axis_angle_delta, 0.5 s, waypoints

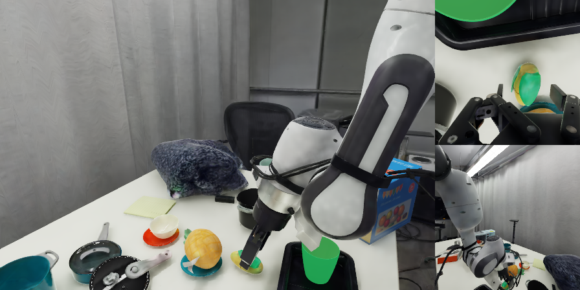R 577 -16 42, 32 2 -95, -4 100 1, 72. Camera 369 444 479, 51 -80 -32, -85 -53 -2

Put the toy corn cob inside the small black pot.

position: 0.6 0.1 -2.5; rotation: -0.10 -0.69 0.72 1.9; gripper: 6.8
